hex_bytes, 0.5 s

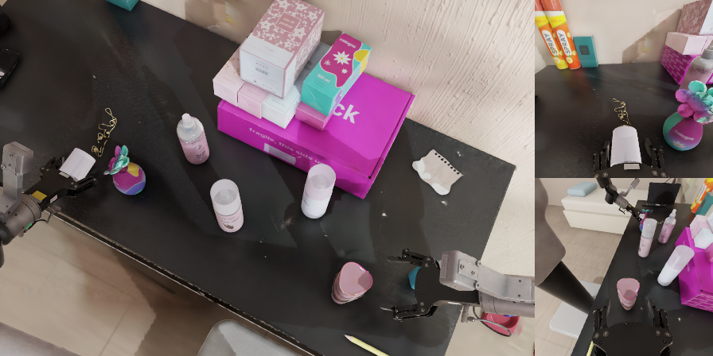R 202 846 143, -80 57 18, 24 1 97, 70. L -392 1004 411, 40 50 77, 89 0 -46, 69. Camera 1030, 0 93 36, 100 0 0

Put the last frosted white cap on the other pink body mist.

8008008008008008000168068017FC7F3648801000
